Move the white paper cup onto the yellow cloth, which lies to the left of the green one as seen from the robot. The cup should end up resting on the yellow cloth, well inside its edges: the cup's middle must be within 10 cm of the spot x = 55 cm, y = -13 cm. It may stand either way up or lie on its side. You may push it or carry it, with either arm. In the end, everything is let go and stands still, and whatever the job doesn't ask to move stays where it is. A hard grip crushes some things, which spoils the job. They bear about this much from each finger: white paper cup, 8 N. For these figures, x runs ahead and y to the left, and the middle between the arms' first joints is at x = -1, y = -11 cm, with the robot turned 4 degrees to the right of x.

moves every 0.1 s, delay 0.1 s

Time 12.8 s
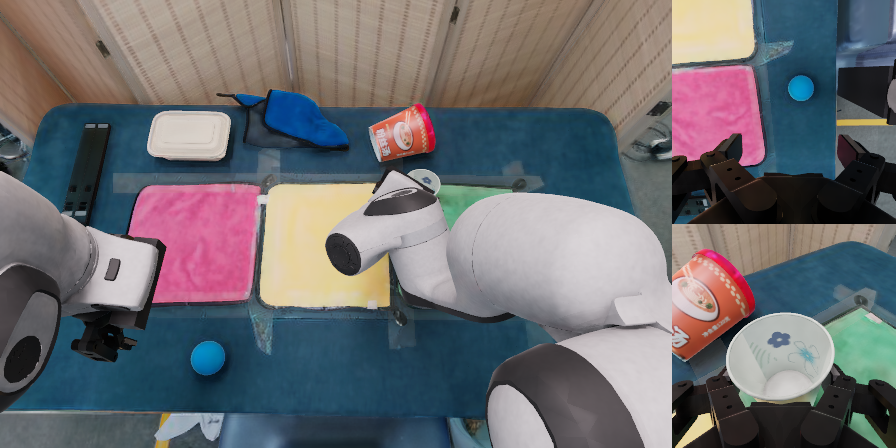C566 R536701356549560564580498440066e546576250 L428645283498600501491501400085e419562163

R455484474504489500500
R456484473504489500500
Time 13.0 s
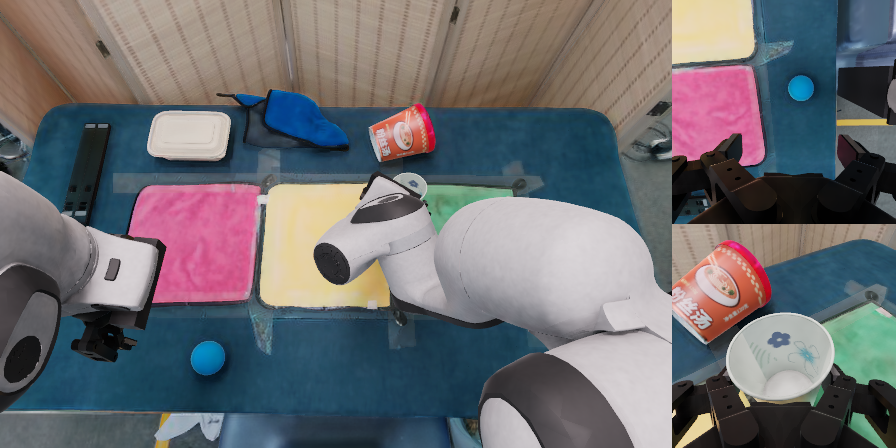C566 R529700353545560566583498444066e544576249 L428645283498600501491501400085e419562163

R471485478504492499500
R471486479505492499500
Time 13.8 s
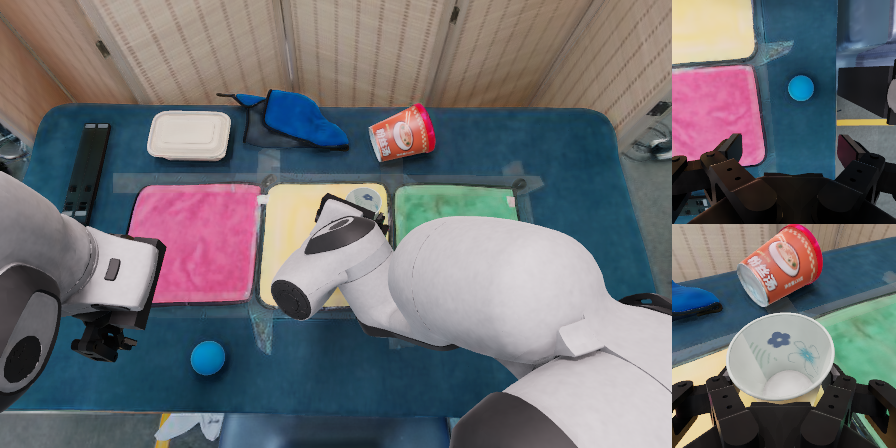C566 R507700345535561572590498457066e538574246 L428645283498600501491501400085e419562163

R460492476505489500500
R459494476505488500500
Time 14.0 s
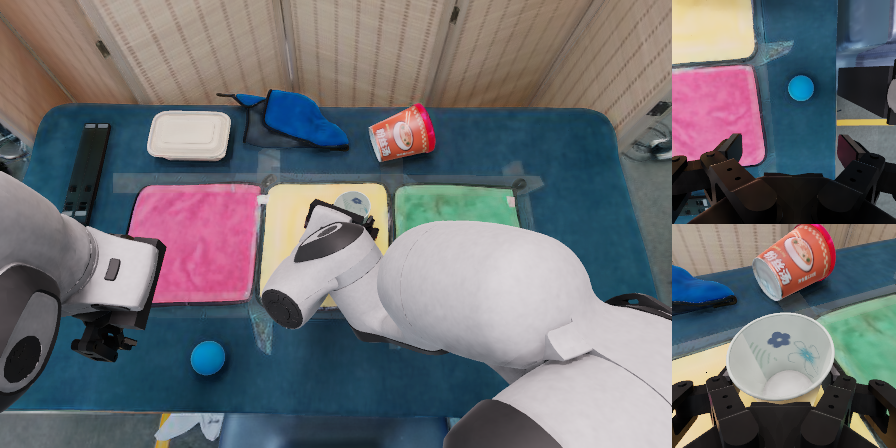C566 R498700342530560574593499463066e536574246 L428645283498600501491501400085e419562163

R469495480505490500500
R477502483504490500500
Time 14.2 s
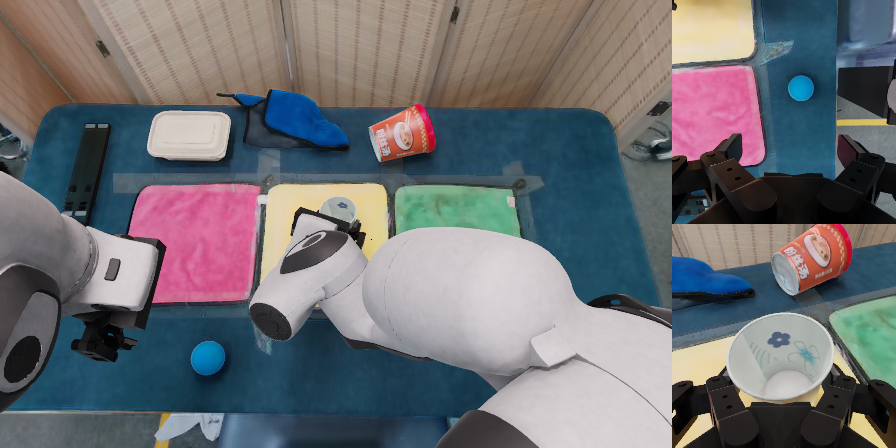C566 R493700340527560575594499467066e535574245 L428645283498600501491501400085e419562163

R483508486504491501500
R490510489503493501500
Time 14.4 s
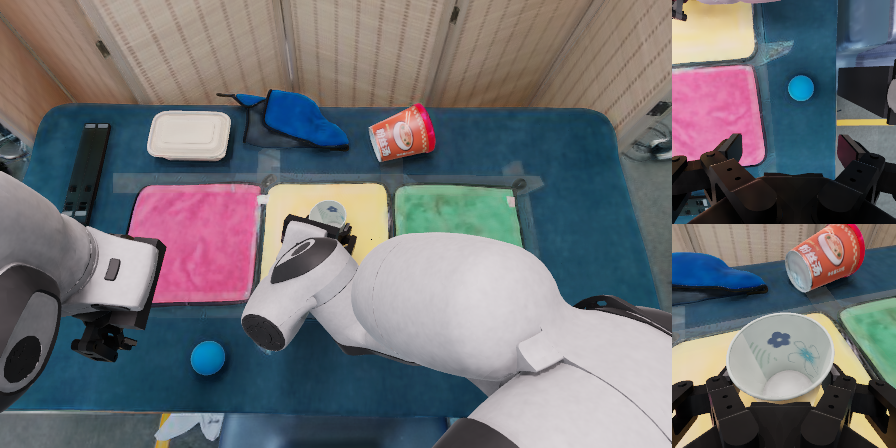C566 R490700339525559577596498471066e534574245 L428645283498600501491501400085e419562163

R494514491503495501500
R496517493502497501500
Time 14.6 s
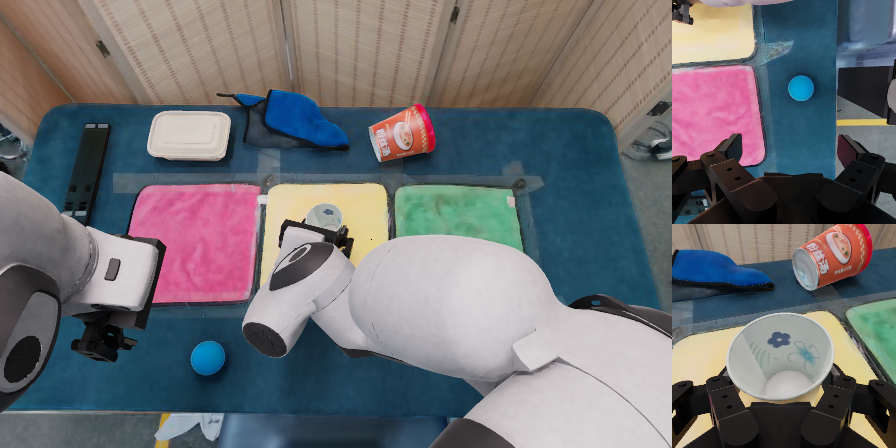C566 R489702338523559577596498473066e533574246 L428645283498600501491501400085e419562163

R498513495503497501500
R498513496503498502500
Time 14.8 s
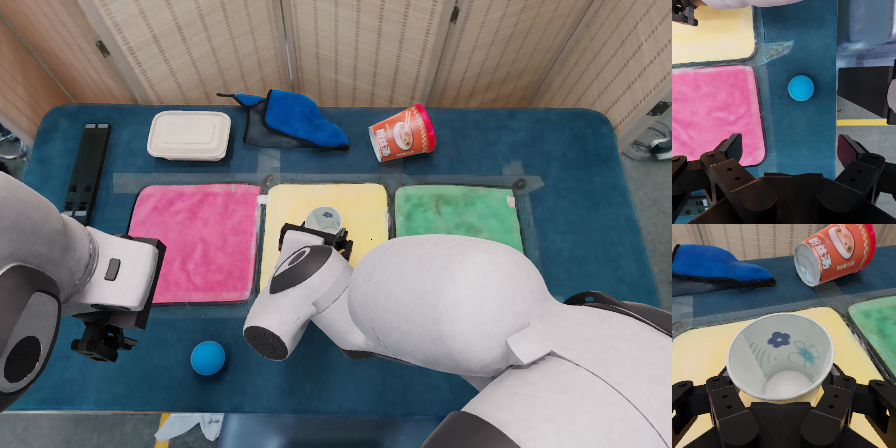C566 R489704337523559577596498473066e533575247 L428645283498600501491501400085e419562163

R498511498503498502500
R498511499503498502500
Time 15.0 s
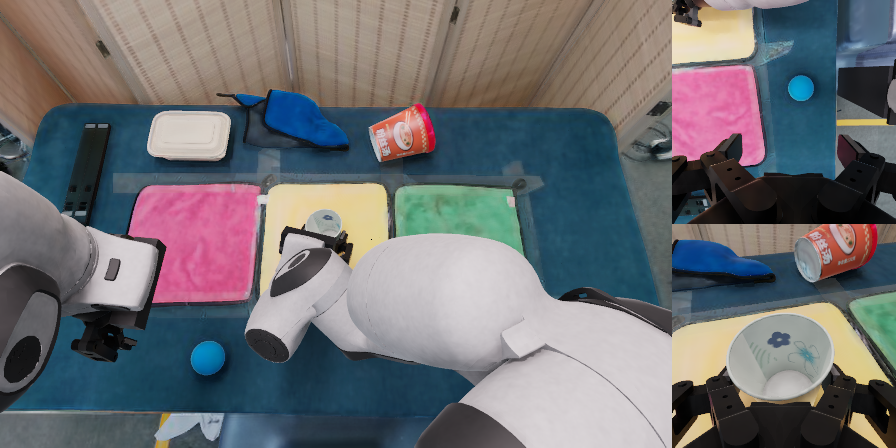C566 R489706337523559577596498473066e533576247 L428645283498600501491501400085e419562163

R497511499503498501500
R497511500503498501500
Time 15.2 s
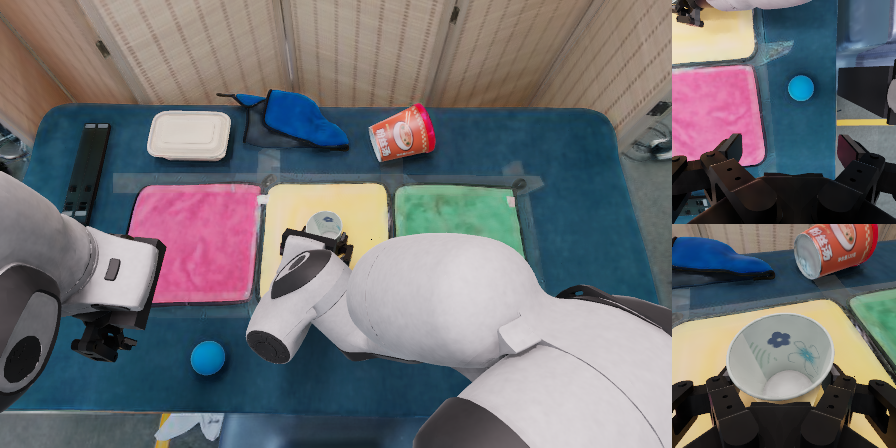C566 R489707337523559577596498473066e533577248 L428645283498600501491501400085e419562163

R497512501503498502500
R496510502503498502500
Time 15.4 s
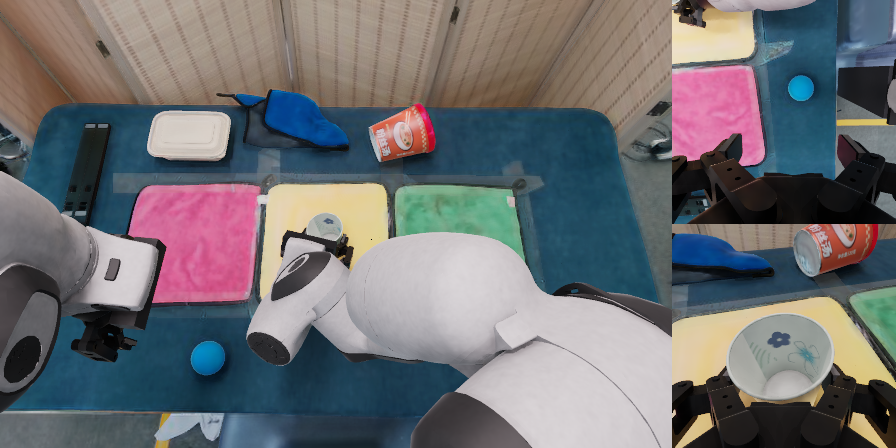C566 R489708336523559577596498473066e533578249 L428645283498600501491501400085e419562163

R497507502503498502500
R497504502503498502500
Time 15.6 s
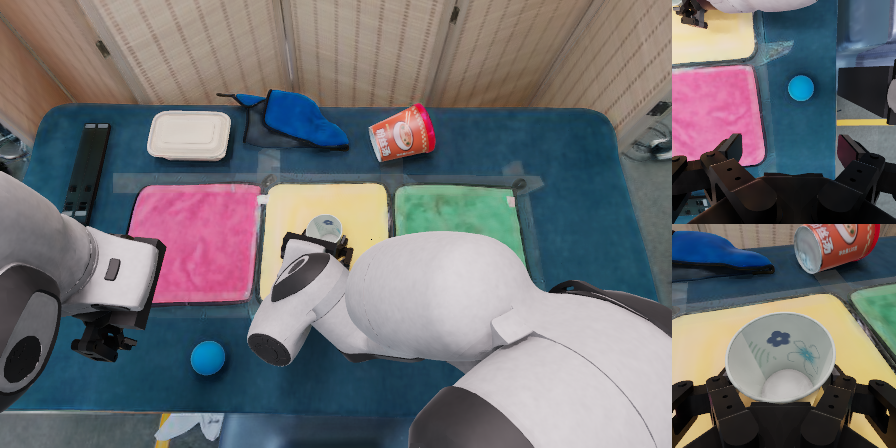C566 R489710336523559577596498473066e533578250 L428645283498600501491501400085e419562163

R497502502503498502500
R497501502503498502500
